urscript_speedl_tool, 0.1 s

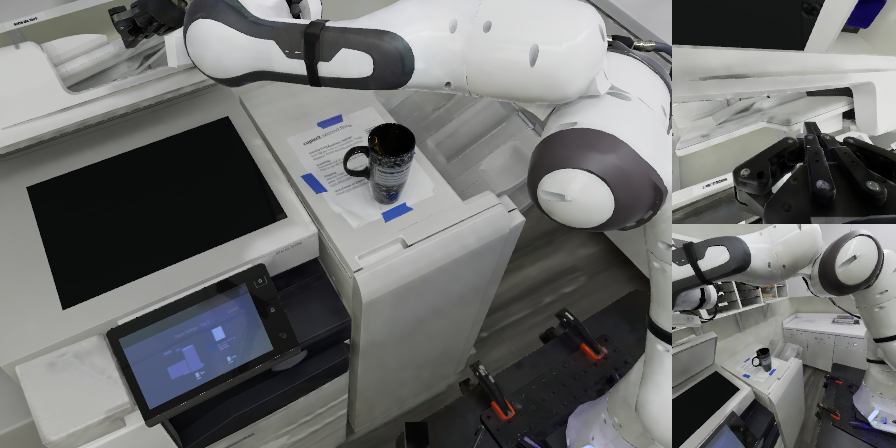R -299 569 734, -66 71 25, -66 -38 -65, 2. Camera 955, 0 82 58, 100 0 0

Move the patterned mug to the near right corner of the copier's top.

speedl(in_tool([0.064, -0.056, -0.098, 0.12, 0.08, 0.09]), a=5)
rq_move(211)
